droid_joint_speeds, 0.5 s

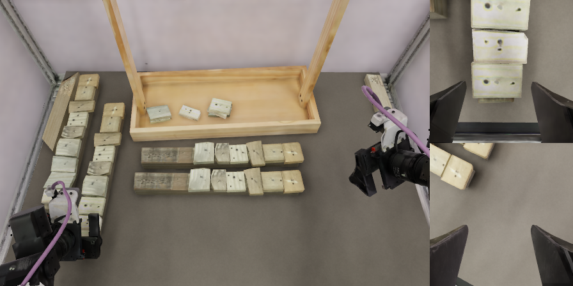R joints -18 73 65 -48 -31 -39, 312 -332 198, 60 35 -72, 51 -86 0, 80. L joints 18 39 22 -36 11 14, 180 340 65, 59 0 -81, 0 -100 1, 86. Camera -20 6 875, 51 1 -86, 1 -100 -1

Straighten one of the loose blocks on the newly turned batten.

[0.00, 0.00, 0.00, 0.00, 0.00, 0.00, 0.09, 0.00, 0.02, -0.04, 0.05, 0.00, 0.00, 0.02]
